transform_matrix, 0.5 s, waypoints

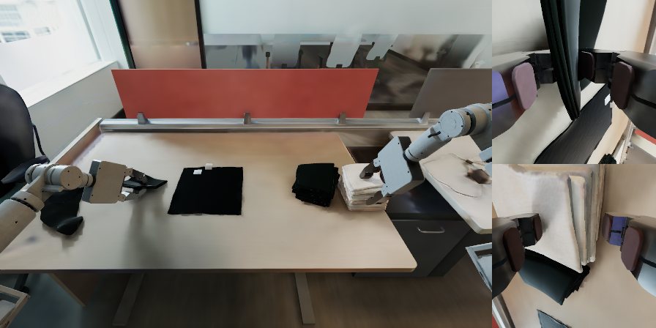R 746 -487 110, 44 -2 -90, -90 3 -44, 99. L 855 480 25, 66 -24 -71, 67 -24 70, 17. Base. Camera 56 2 766, 79 0 -61, 0 -100 0
right matrix: -0.030 -0.897 0.440 0.746 -1.000 0.026 -0.015 -0.487 0.002 -0.440 -0.898 0.110; gripper: 0.099
left matrix: 0.337 0.670 0.662 0.855 0.942 -0.236 -0.240 0.480 -0.004 0.704 -0.710 0.025; gripper: 0.017
base: 0.000 0.000 0.000

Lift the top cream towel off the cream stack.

right matrix: -0.016 -0.858 0.514 0.742 -1.000 0.018 -0.002 -0.484 -0.007 -0.514 -0.858 0.105
left matrix: 0.337 0.670 0.662 0.854 0.942 -0.236 -0.240 0.480 -0.004 0.704 -0.710 0.028; gripper: 0.029
base: 0.000 0.000 0.001
